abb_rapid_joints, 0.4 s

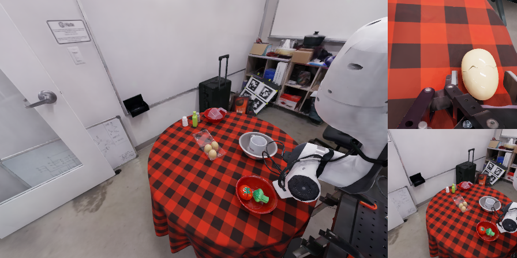R joints 20 44 -20 -143 -90 147 -5, 318 -145 22, 1 -72 -69, -98 -15 14, 62. Camera 361 442 642, 59 -51 -63, -68 -73 -5
MoveAbsJ [20.4,43.6,-19.8,-142.5,-90.1,147.0,-5.4], vmax, fine, tool0;
g_MoveTo 61.8;

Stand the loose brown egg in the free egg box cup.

MoveAbsJ [20.7,43.4,-19.8,-142.8,-90.3,146.7,-4.8], vmax, fine, tool0;
g_MoveTo 2.9;
